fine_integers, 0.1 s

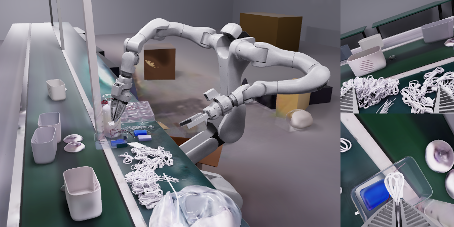R 634 -73 140, 30 1 -95, 75 -62 23, 5. L 367 265 200, 93 1 -36, -10 -95 -30, 119. Camera 959 1686 819, -32 -88 -34, -94 34 0
63364,-7290,13973,26857,13042,4222,465,36684,26542,20048,-24104,3808,-16573,11915

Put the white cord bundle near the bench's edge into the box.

66426,-7623,12002,27230,11550,4603,0,36684,26541,20048,-24104,3808,-16573,11915
